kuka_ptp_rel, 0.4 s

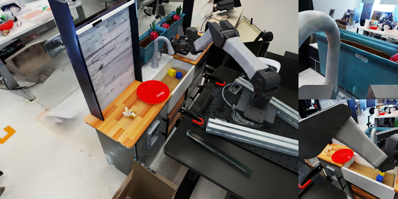R joints -36 172 117 43 -68 -19, 584 -237 193, 84 53 -8, 53 -83 14, 10. Camera 90 680 880, 37 -57 -74, -84 -54 0

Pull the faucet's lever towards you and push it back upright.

PTP_REL {A1 0.45, A2 1.03, A3 6.25, A4 -11.03, A5 0.46, A6 -1.51}
GRIP(6.2)
